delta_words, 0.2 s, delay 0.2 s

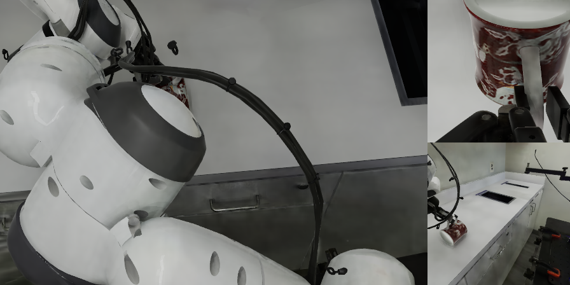R -101 940 648, 48 87 8, -17 0 99, 21. Camera 1058, 0 88 47, 100 0 0

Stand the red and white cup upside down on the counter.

R left 1 down 4 away 2 ccw 1 tipright 1 close 20
